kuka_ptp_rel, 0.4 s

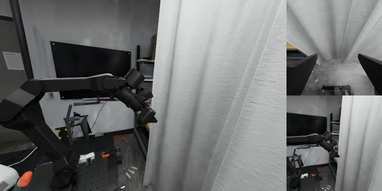R joints 1 71 75 -44 1 1, 356 2 296, 76 0 -65, -1 -100 -1, 86. Camera 170 -345 504, 36 89 -27, 93 -36 7

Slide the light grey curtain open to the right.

PTP_REL {A1 1.41, A2 2.54, A3 0.33, A4 3.48, A5 0.68, A6 -0.04}
